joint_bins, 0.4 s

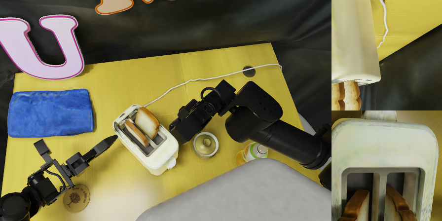R joints -33 -36 51 -118 27 20 83, 359 -14 146, -2 42 -91, 78 58 25, 0. L joints 14 25 20 -98 82 67 -25, 374 184 136, 55 -81 -19, -7 -27 96, 0. Camera 152 44 880, 37 -6 -93, -15 -99 0

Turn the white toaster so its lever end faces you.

139 129 128 110 135 156 131 0 105 132 115 146 124 132 127 0
